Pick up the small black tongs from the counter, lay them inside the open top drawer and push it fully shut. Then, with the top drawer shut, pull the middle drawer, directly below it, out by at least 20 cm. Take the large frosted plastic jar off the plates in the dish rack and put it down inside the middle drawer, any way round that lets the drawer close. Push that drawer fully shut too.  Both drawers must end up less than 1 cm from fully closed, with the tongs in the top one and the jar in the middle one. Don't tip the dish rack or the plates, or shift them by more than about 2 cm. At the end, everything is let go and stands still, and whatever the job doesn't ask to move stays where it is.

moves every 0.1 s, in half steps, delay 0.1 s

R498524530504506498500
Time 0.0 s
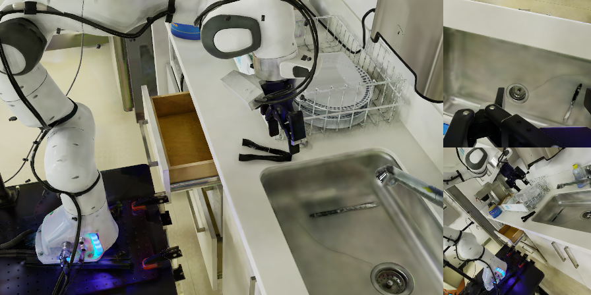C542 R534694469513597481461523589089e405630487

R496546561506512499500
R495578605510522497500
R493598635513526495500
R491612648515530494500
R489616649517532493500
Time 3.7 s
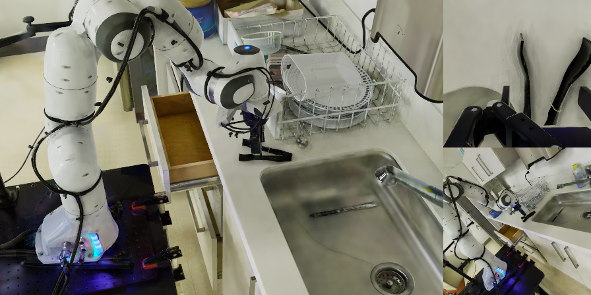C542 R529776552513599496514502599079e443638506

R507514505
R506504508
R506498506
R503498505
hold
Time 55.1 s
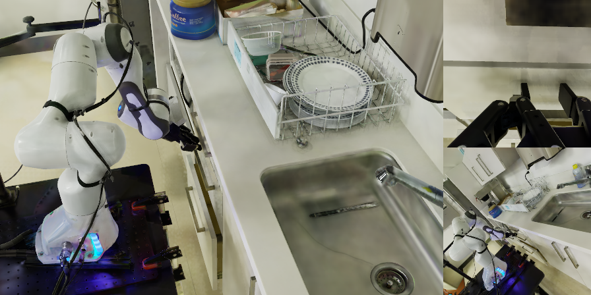C542 R481839632574564519525499403040e413694571

R452460487500500500540
R416436475500502500540
R382418461499502503537
R373416450500504504527
R378420445499506507518
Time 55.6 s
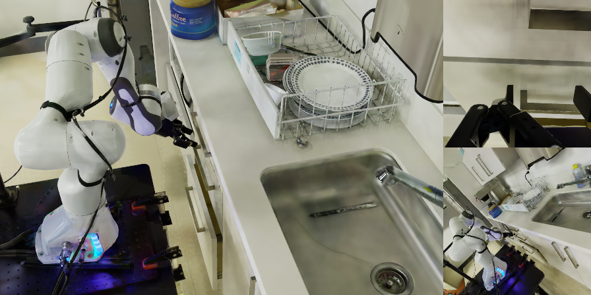C542 R471830633576561522528499404079e408689569

R413444447498508508510
R446468450498508508500
R469486455498508508500
R477496462498506508500
R479498468498506508500
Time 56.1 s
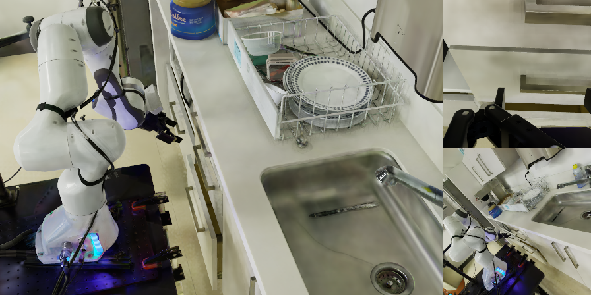C542 R463824630576561521527499404089e403679566

R477498474498506508500
R478496480499506507500
R483496486499504507500
R492496493
R500498496
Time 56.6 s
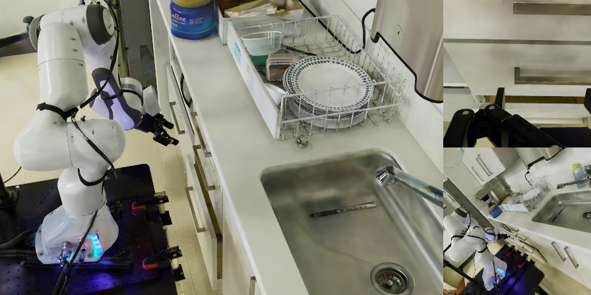C542 R460823626574564519525500403089e404677565

hold
R501504502
R499506503
R497506504
R499504503
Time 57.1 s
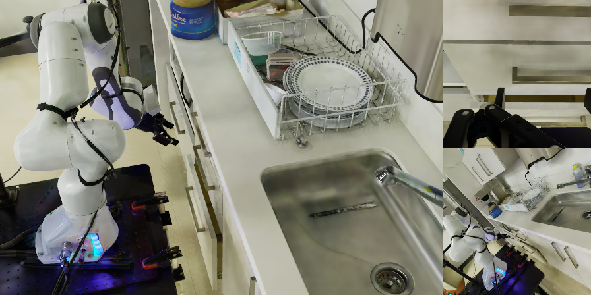C542 R461823626574565518524500403089e405676564

R500504504
R502504504
R500504504
R500504504
R500504504
R500504504
R500504504
R500504504
R502504504
R501504502
R501504502
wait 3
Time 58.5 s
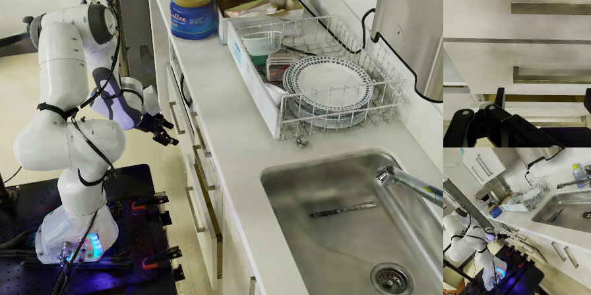C542 R461824626574565519525500403089e405677565

done
